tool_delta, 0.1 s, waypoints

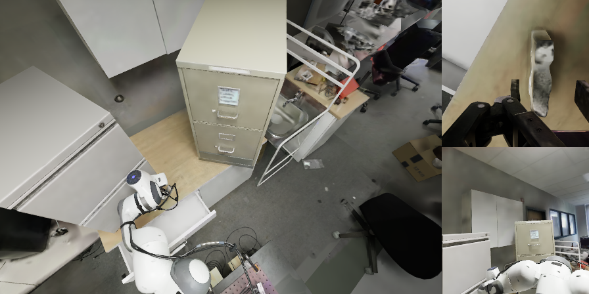R -337 1080 326, 9 99 11, -93 4 37, 55. Camera 1178, 0 86 51, 100 0 0

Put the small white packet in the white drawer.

R498502535500500500499
